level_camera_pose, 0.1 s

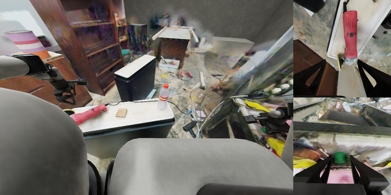R 716 470 205, 39 91 -13, 32 0 95, 51. L -432 359 338, 0 100 0, 51 0 -86, 87. Base. Camera 1202, 1 71 70, 100 -1 0
R679617301539591487532500595051 L392590334500600500551500414087 B500500500

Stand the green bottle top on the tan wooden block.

R679618301539591487532500595052 L392590334500600500550500414088
